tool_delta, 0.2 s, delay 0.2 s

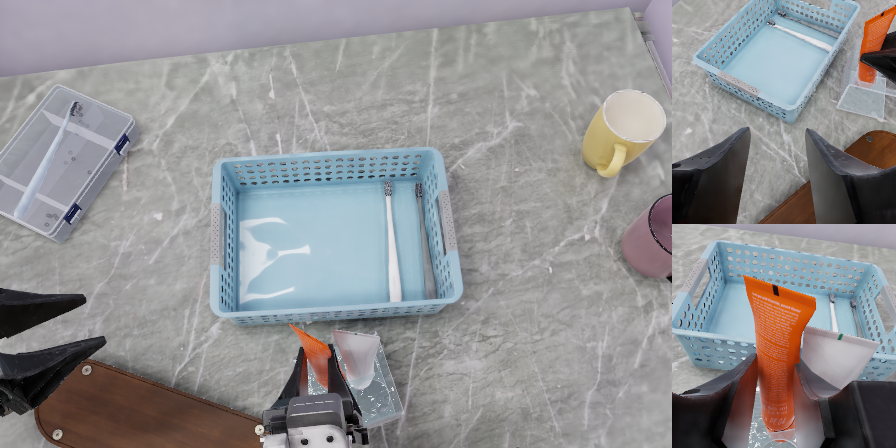R -19 602 104, -10 0 99, 99 -14 10, 26. L -232 519 121, 81 21 55, 56 0 -83, 44. Camera 743, 0 92 39, 100 0 0

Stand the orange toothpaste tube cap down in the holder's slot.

R484500498500500508474 L500500500500500500501
